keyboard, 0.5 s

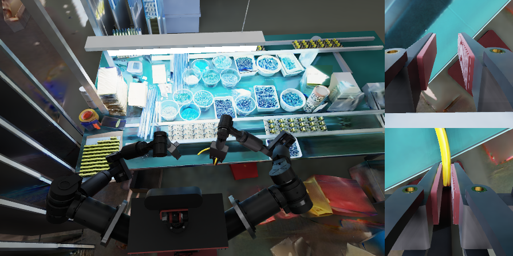R 143 1247 471, -1 100 -2, 93 0 -37, 9. L -97 1192 490, 12 98 13, 75 0 -67, 23. Camera 1285, 0 87 50, 100 0 0

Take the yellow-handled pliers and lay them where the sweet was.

R> a99 r18 s25 i1 q1 x9
